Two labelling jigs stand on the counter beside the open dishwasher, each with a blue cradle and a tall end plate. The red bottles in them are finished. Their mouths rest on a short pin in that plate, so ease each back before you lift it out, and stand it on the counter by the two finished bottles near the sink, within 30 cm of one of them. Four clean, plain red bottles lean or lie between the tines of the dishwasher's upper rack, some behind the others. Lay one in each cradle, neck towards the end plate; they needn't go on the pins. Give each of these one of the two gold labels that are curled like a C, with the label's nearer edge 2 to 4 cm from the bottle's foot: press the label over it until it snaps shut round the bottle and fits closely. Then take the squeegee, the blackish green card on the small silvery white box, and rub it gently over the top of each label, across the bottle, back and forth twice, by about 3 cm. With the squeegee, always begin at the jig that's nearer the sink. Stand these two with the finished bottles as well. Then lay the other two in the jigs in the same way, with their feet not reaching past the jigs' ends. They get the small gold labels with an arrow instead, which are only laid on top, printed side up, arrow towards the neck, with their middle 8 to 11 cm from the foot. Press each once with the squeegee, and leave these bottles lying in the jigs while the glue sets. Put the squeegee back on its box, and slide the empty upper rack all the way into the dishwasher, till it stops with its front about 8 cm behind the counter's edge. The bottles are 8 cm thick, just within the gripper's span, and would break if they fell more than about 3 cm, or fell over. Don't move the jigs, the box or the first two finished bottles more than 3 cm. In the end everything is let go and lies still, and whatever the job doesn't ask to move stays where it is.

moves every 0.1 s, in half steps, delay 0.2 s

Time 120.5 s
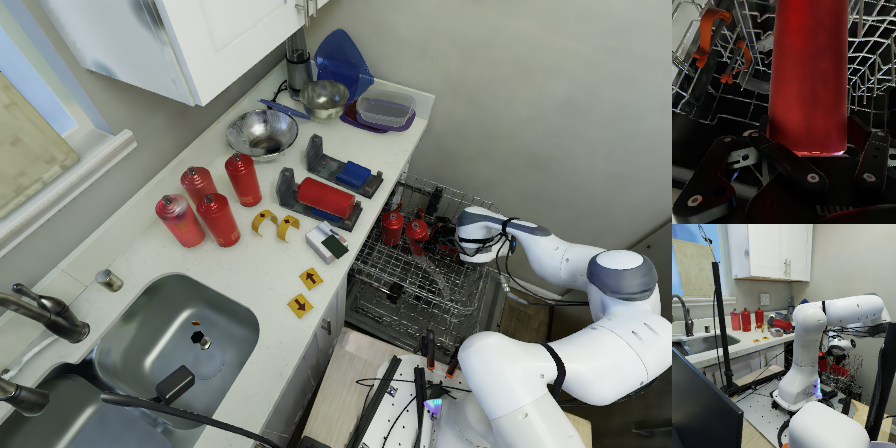C556 R582768426437558551454524415080e646657312

R531330486494502500490
R536358494
R536340507493502502490
R530326516488502504490
R522352515490502505490
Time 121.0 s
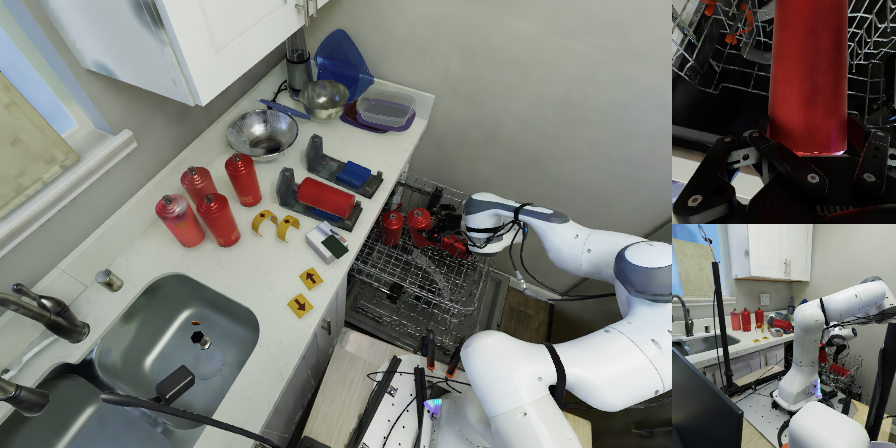C556 R580745424435558549455523414080e647638307

R515344523486504503490
R511338528483506506490
R496322535478506507490
R501352532483506505490
R492344538484506503490
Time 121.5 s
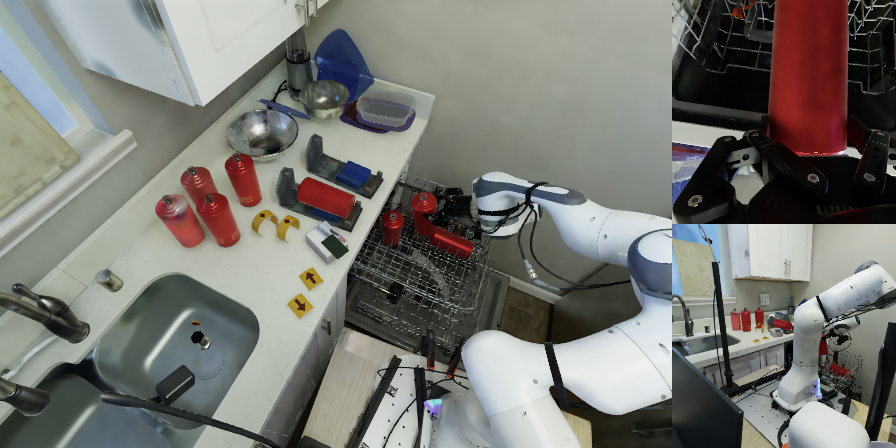C556 R581725427432558545454514413080e642623305

R473346537483508500490
R455336541483508500490
R466364534488508498490
R455368530489508496490
R445372527491508495490
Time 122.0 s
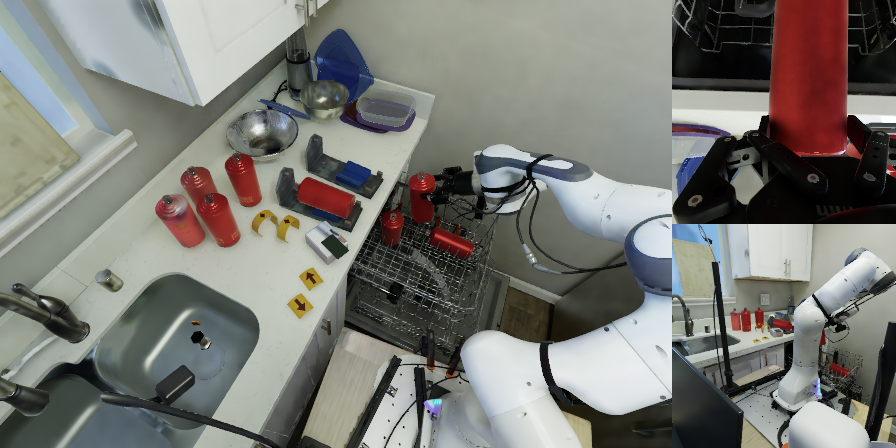C556 R574705432430560540452503412080e633609305

R426366526492510493490
R409358528493510491490
R396354528494510487490
R430382523496510488490
R430382523496512488490
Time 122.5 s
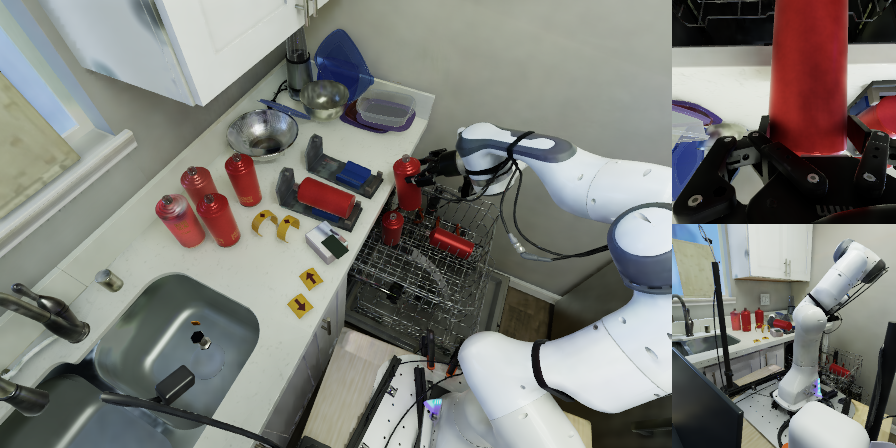C556 R561692434432562538451499413080e622601306

R431382526496514488490
R415372528498514489490
R426392526499512491490
R450418524501510492490
R485444522500510494490
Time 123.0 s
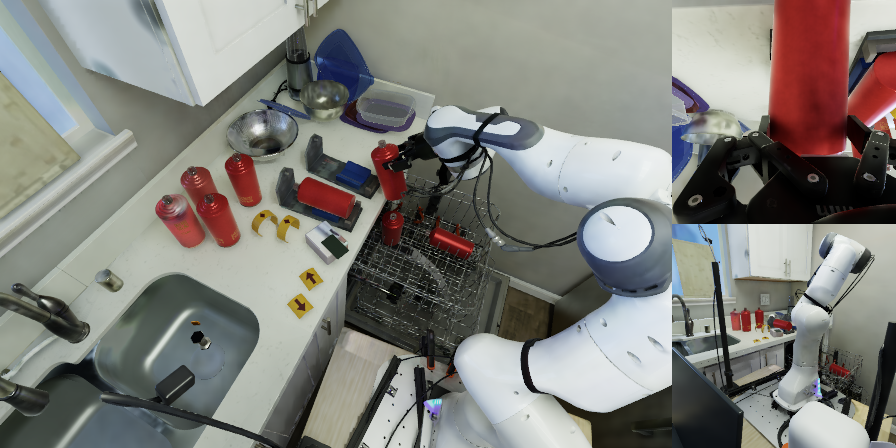C556 R542678435436568537449499414080e608592306

R507460526500510494490
R515464529501510496490
R510462529503510497490
R504458529503510497490
R504454529505510498490
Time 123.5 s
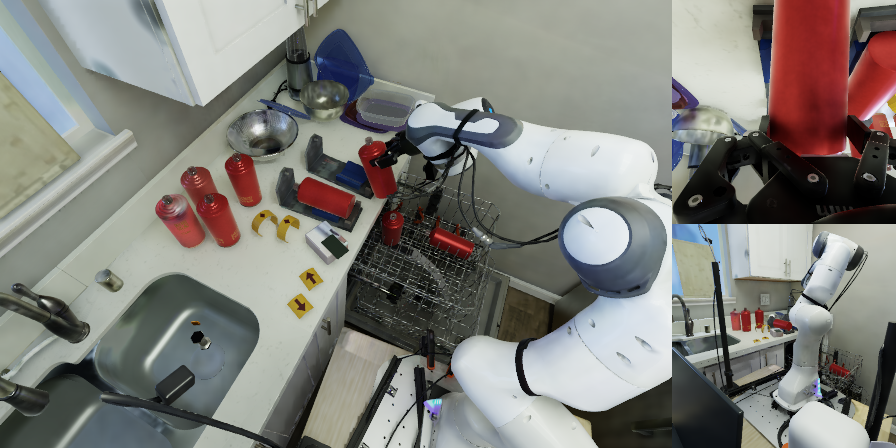C556 R532675435439571535449499414079e601589306

R508452531505510498490
R512450532505510498490
R513450533505510498490
R513450533505510498490
R514450531507510498490
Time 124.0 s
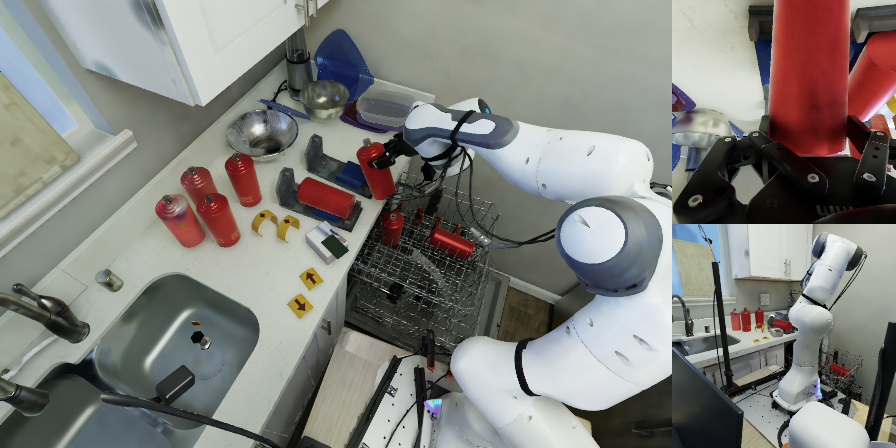C556 R531676435439571535449498414079e600589307

R514454526505508498490
R511468517505506498490
R506484507
hold
R501506496
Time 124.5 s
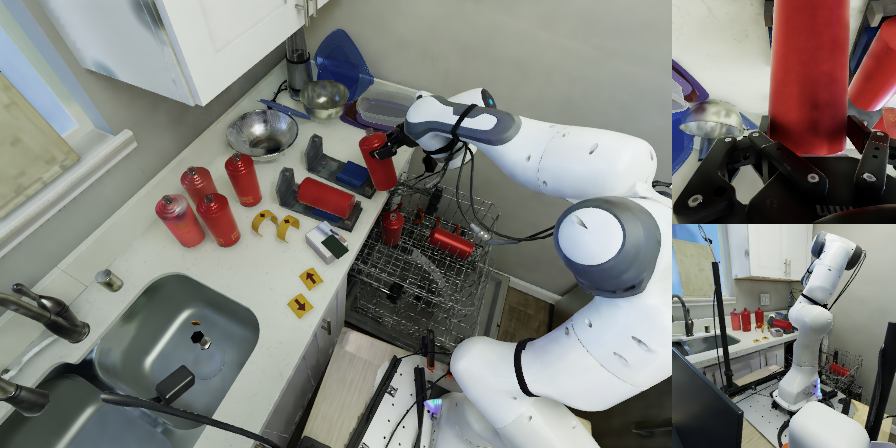C556 R533669439441570539446501416079e599589306

R501508496
R501508496
R501508496
R501506496
R501504498
hold
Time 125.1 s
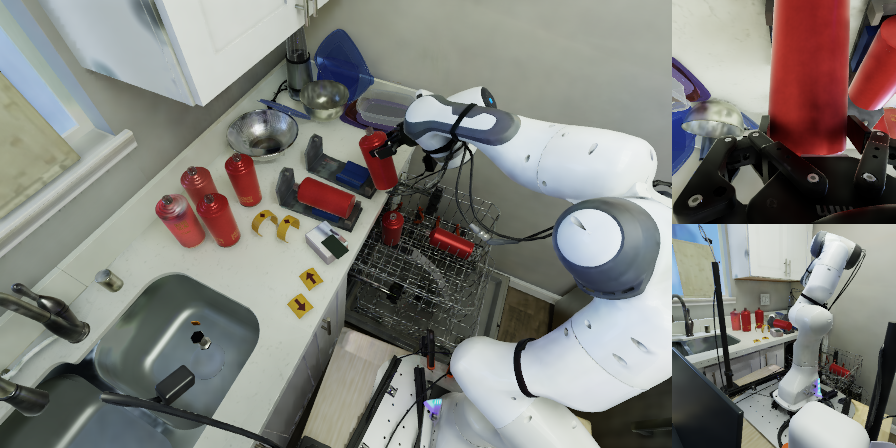C556 R533669439441571539446501416079e598588306

hold
hold
hold
hold
hold
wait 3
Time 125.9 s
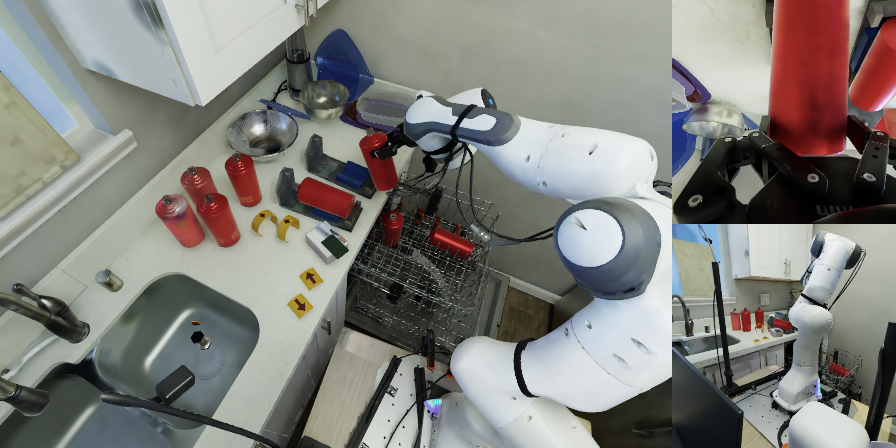C556 R533669439441571539445501416079e598588306

hold
R499514502
R499526502
R499538502503498499490
R497546503
R496536505
R493524506
R479516518494498487490
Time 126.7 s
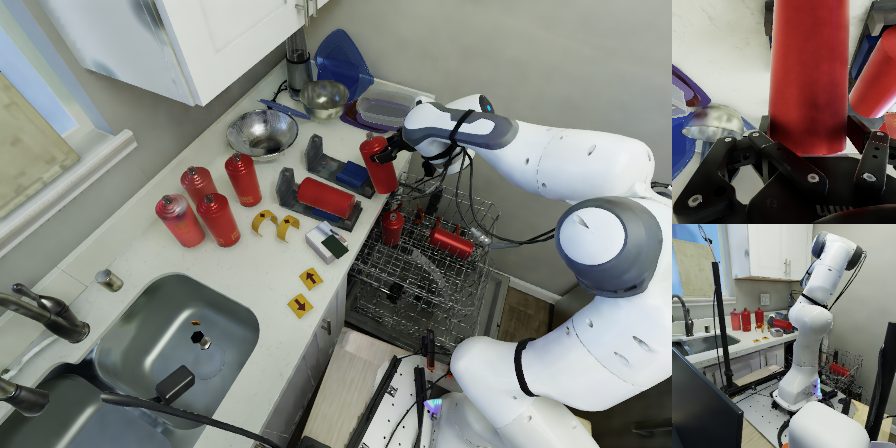C556 R533673438442571540445501417079e599589307

R464512529486498474490
R448506536477500464490
R439496537472500462490
R444492537470502459490
R451496535470504459490
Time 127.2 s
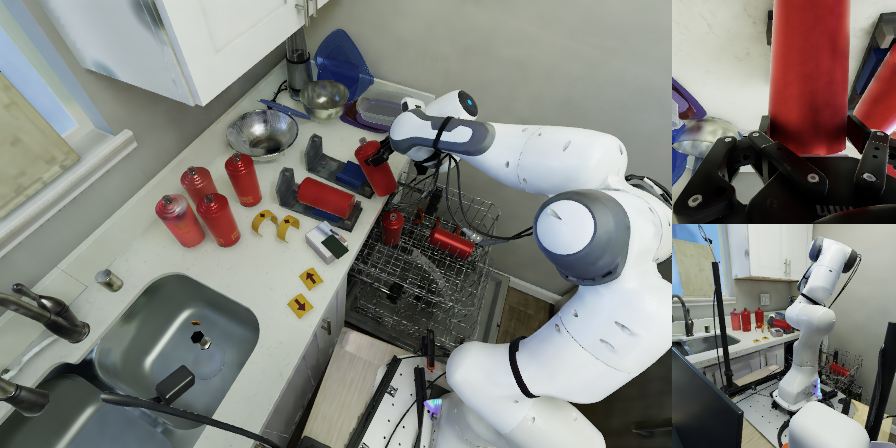C556 R529679441450579535447504415079e594592313

R458510538470506461490
R461526541469506463490
R464540544470506465490
R463550544471504468490
R461558543474504473490
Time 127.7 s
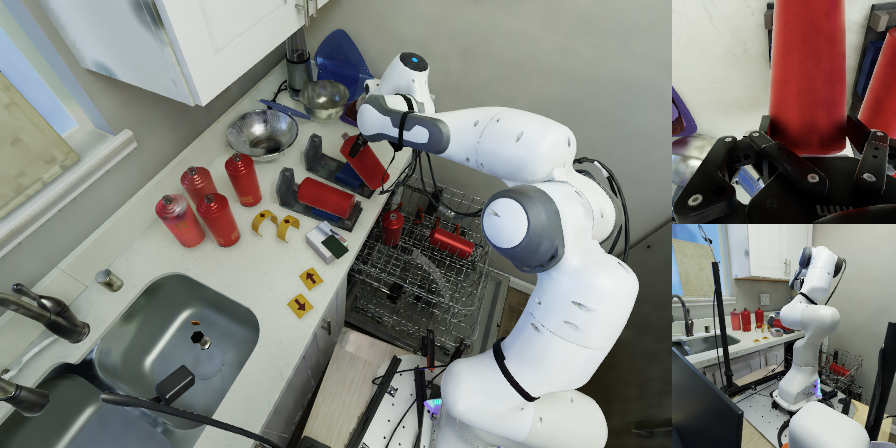C556 R518677446473594522448505415079e580598322

R459560540475506476490
R463564537482506485490
R465570536488504493490
R478562524492504499490
R487562519493504502490
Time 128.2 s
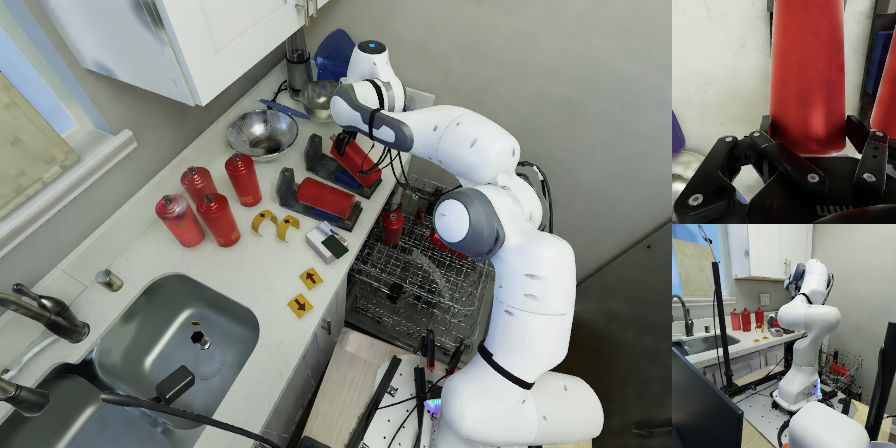C556 R510683452486598513449504414078e569613334

R491556514495504502490
R488554510497502501490
R491548507
R491550507497502501490
R492548505497502503490
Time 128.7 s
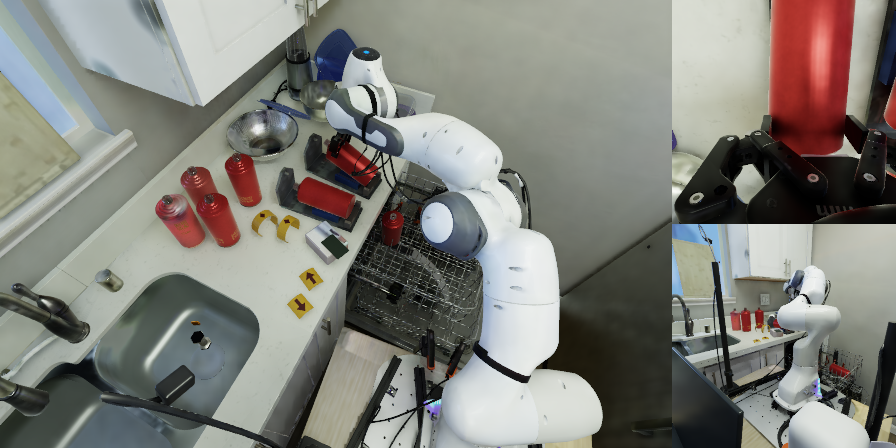C556 R506688456483598513448502415076e566621338

R492548505499502504490
R492550505
R490550503499500504490
R491550501499500504490
R494546498
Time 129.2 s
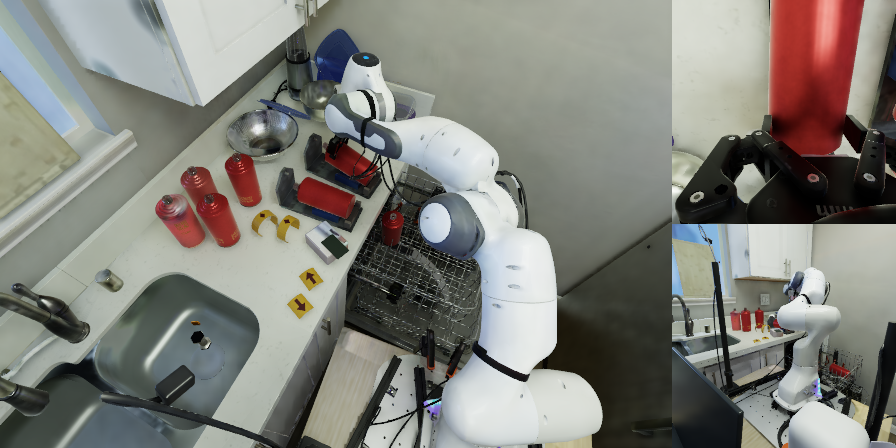C556 R505691457482597514448502415075e565622339

R498540495
R501536492
R502534490
R503534491
R503534491
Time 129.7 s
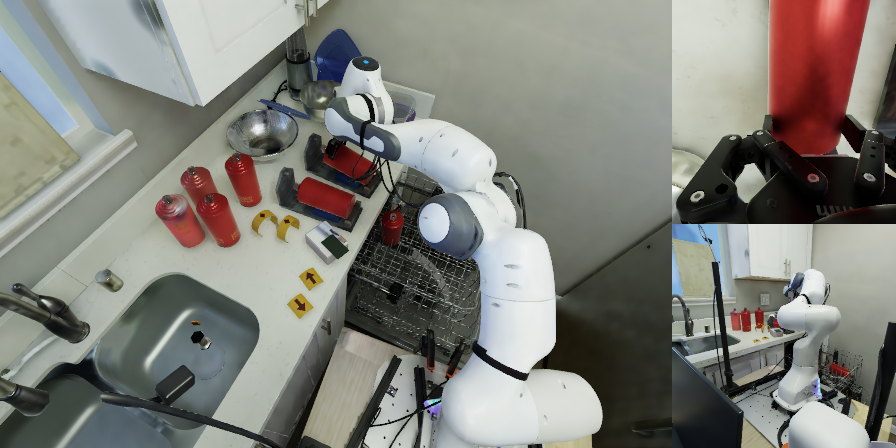C556 R503693459480597516447503415074e565624339

R503530491
R503524491
R505514491496500499488
R507514492496500499490
R507514492496500499490
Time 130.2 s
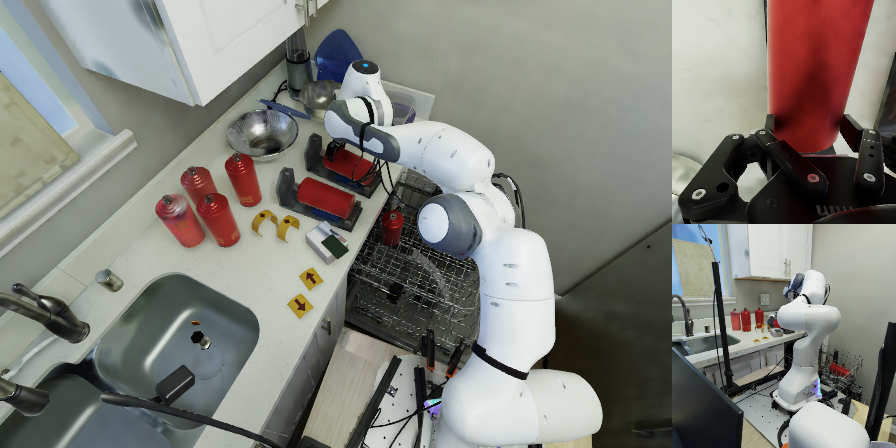C556 R503696459479597515447502415070e565625340

R507514492496500499490
R507514492
R507514492
R505514491
R505514491
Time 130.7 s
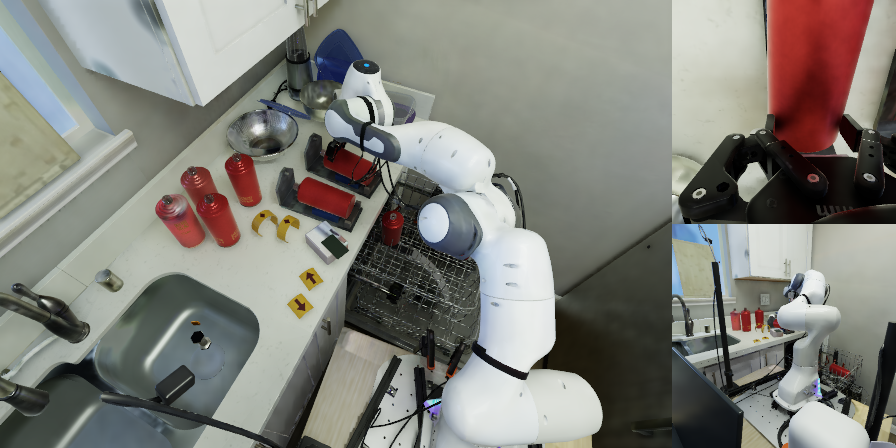C556 R503696459479597515447501415070e565625340

R505514491
R505514491
R505510493497498497519
R503504497497498497519
R501500498497498497518
R497490501499498497509
R495466502
R495446502
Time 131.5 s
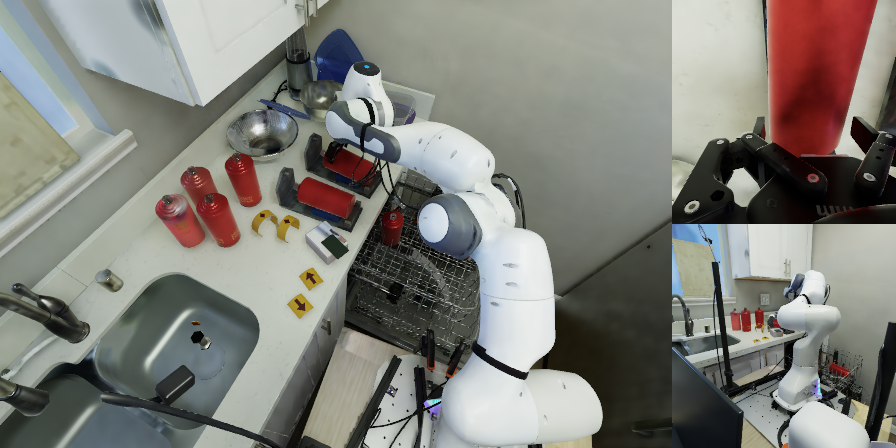C556 R503697458479597514447501415088e565625340

R498430499
R502422494
R532410471
R561400450496500499500
R591394427
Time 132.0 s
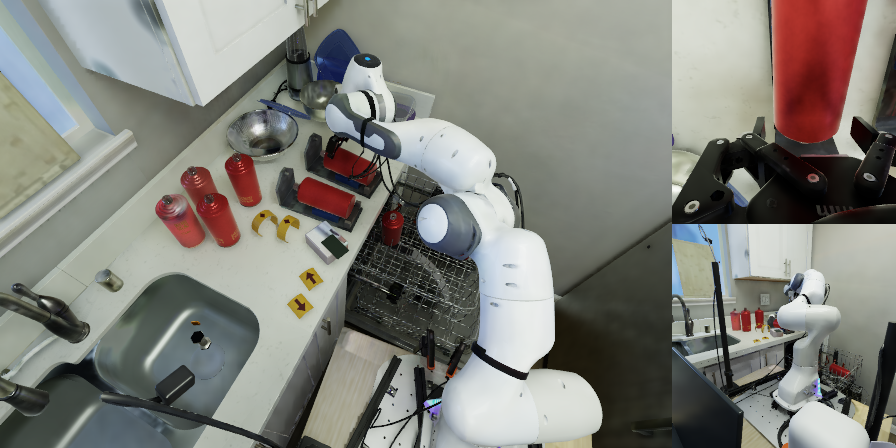C556 R504691459479597515446502416088e566623339

R613394408494500498500
R586422417495498496500
R586428410498498495500
R584430405498498495500
R560446424
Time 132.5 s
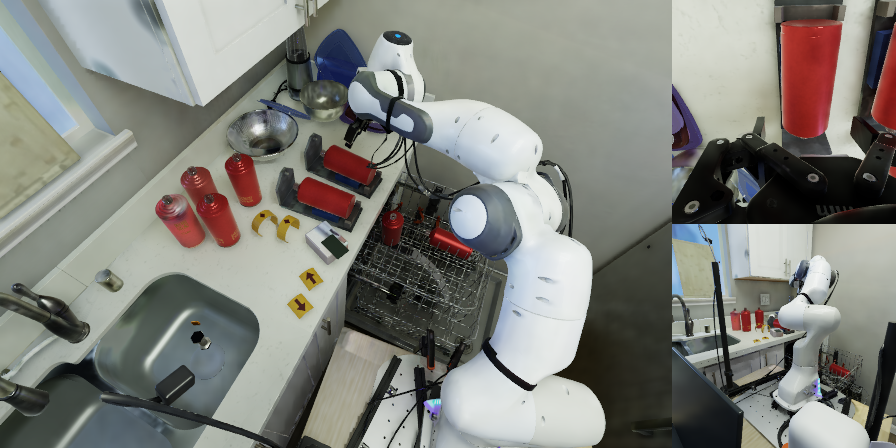C556 R518676453478596514445500417088e575609332

R537458446
R511476464
R492486476
R486486486504496500500
R490484492
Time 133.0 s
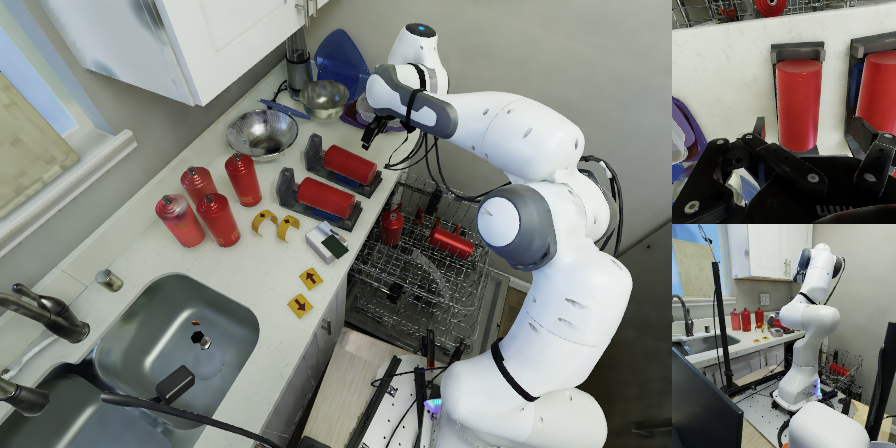C556 R530669443480597512444499417088e580597322

R497484497
R502488501
R503494503
R500498504
R499502504
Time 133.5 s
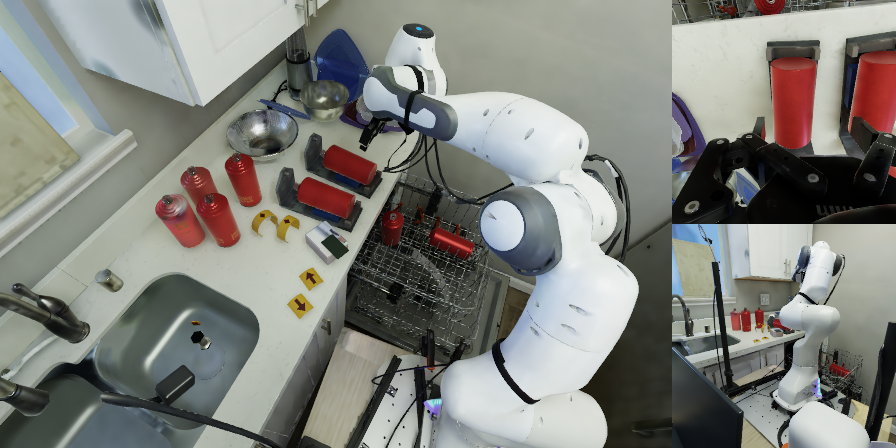C556 R528667441480597513445500416088e580595319

R497502503
R497502503
R497502503
R497502503
R497502503
R499502504
R499502504
R499502504
R493504502500496500500e498504506
R477506494501486498500e490504505
R454512481500472494500e480504503
R425518466502458490500e465502502
R402524449501444485500e454500498
R388530433502430482500e443498494
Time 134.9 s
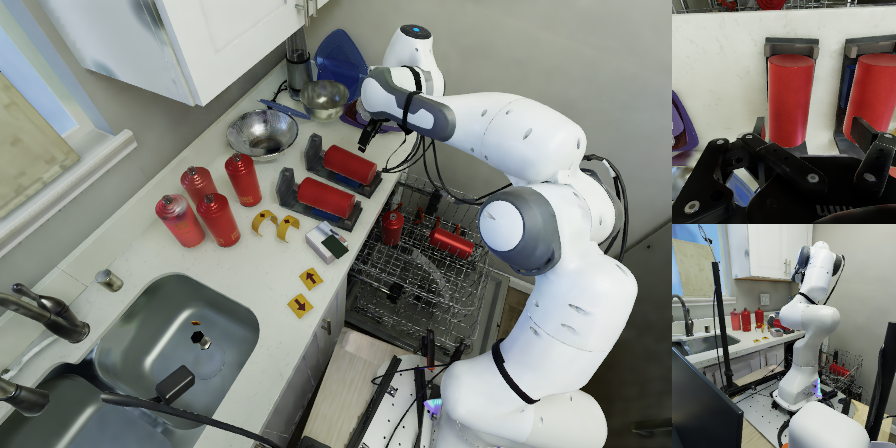C556 R525668440480597513452501412088e579595319

R383532418504418478500e436496489
R381534407503410475500e432494483
R385530396503404475500e430492476
R390526389503402474500e428490469
R397522385503400474500e432488464
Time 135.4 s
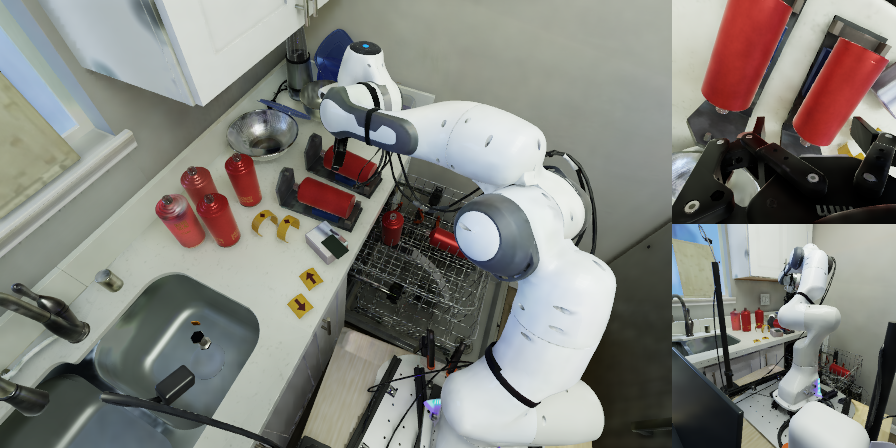C556 R502673429481598507492506400088e570596319

R409516383505402476500e437486457
R422512384505406476500e443482453
R438508390504414478500e450482452
R452504399503422480500e457482454
R466500413502434482500e467484458
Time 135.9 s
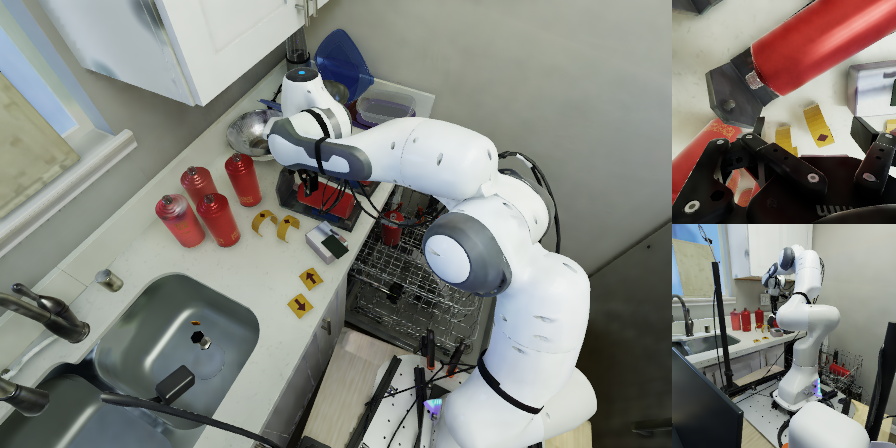C556 R476680409489599501554507416088e557596316

R483496432502448484500e475486465
R498492452501464485500e485486471
R515490471500480487500e493488478
R523490485500490489500
R527488491501494492500
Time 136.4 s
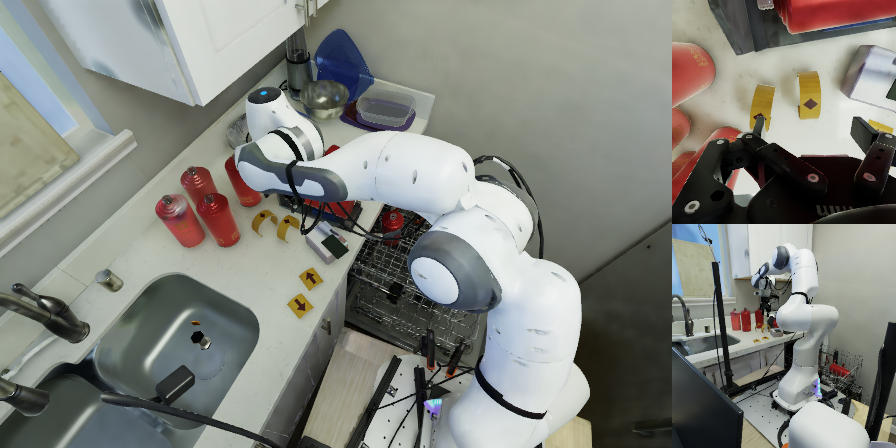C556 R463682394495600500584504445088e550595310

R526488493501496492500
R523488489501498492500
R521488489501500492500
R518490487501500492500
R512492492
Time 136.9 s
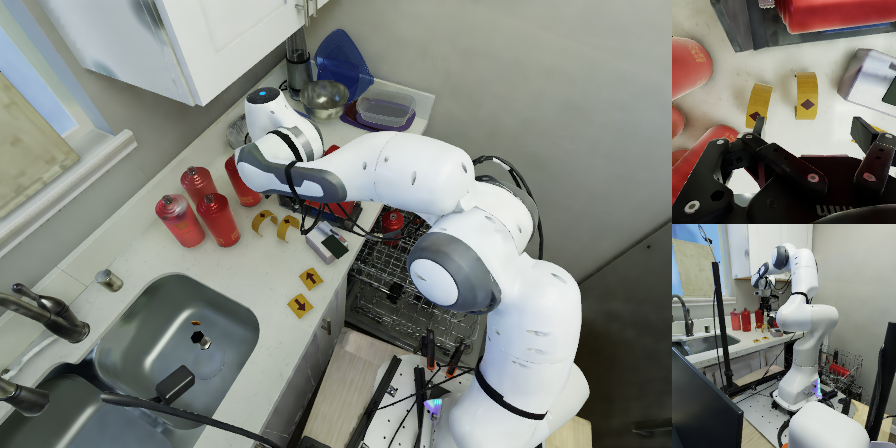C556 R464682394497600500585503448088e550595310

R508496496
R504500500
R501504503
R499504502
R497504503
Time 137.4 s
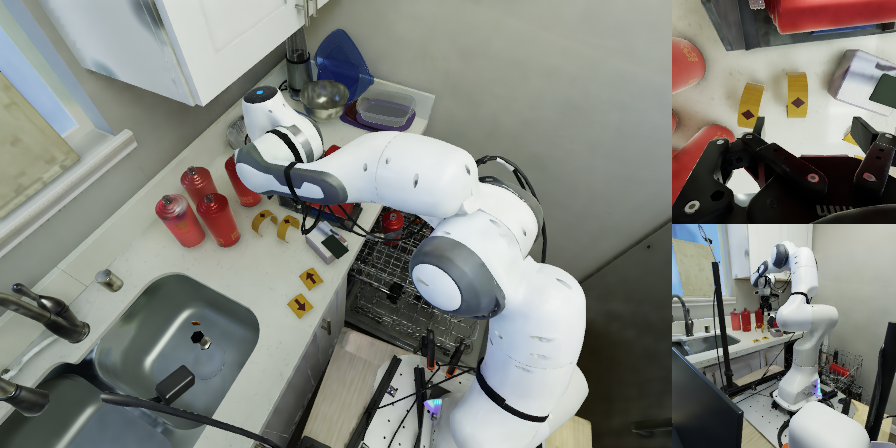C556 R467680392500600500586500449088e550593308

R497502503
R497502503
R497502503
R497502503
R497502503
R497502503
R494532500499500502468
R494556500499498502468
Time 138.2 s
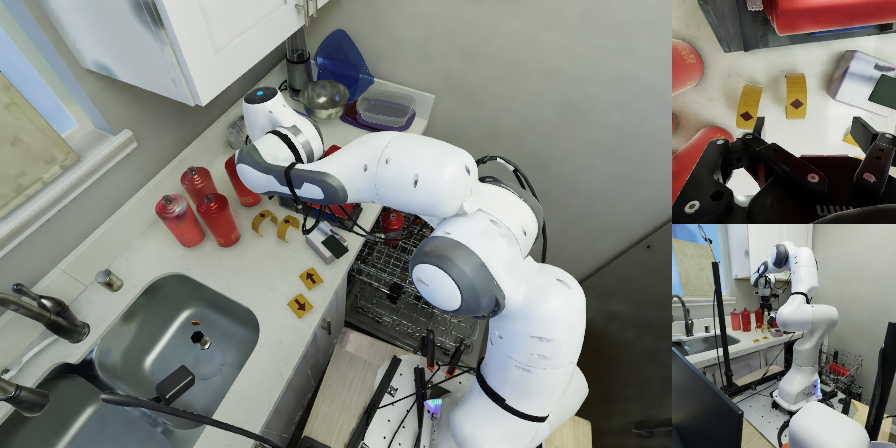C556 R467681392500600500586500448088e550593308

R492572499499498502471
R490560503501498503481
R490554505503498503492
R489544507
R490538505
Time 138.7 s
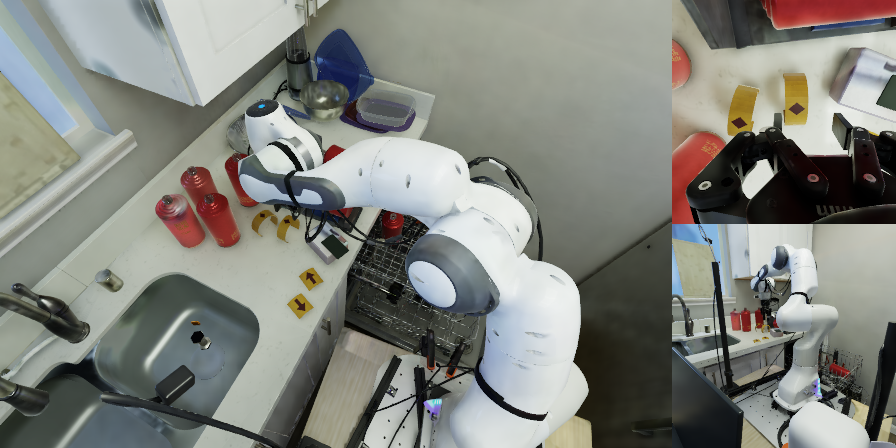C556 R467689391501600498586498449056e549595310

R492536505
R492526505
R492522505
R493520508
R493522508
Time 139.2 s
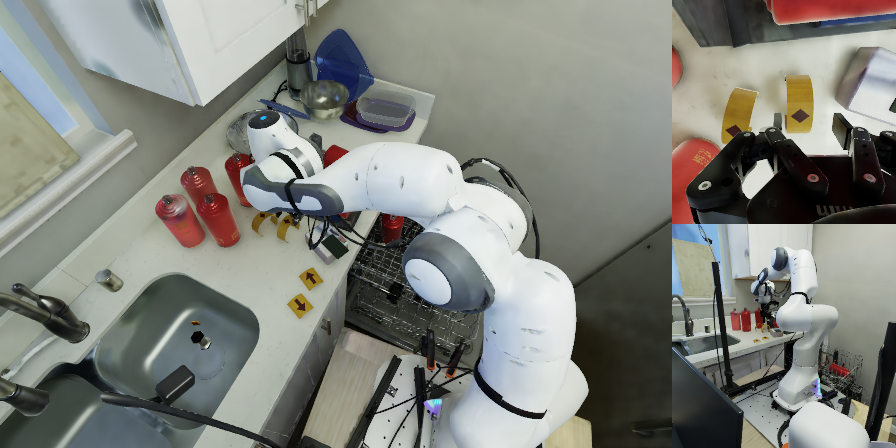C556 R467695391501600499586498449056e548596311

R493524508
R493526508
R491520507
R491514507
R491508507
